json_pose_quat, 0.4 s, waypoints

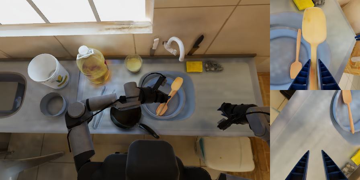R 308 -437 110, 18 17 -97, 70 67 24, 30. L 398 -144 107, 20 -72 -67, -56 -64 52, 18. Camera 150 -15 1054, 29 7 -95, 2 -100 -7
{"right": {"position": [0.308, -0.437, 0.110], "rotation": [0.048, 0.392, 0.912, 0.113], "gripper": 0.030}, "left": {"position": [0.398, -0.144, 0.107], "rotation": [0.352, 0.883, -0.233, 0.208], "gripper": 0.018}}

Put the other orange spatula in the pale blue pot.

{"left": {"position": [0.396, -0.182, 0.094], "rotation": [0.277, 0.878, -0.313, 0.235], "gripper": 0.000}}
